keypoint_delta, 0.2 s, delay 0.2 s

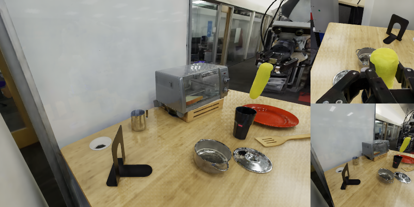R 398 124 549, -71 42 -57, -66 -12 74, 34. Camera 419, -1 41 91, 100 3 0

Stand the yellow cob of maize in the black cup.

R470532505468467520514480472
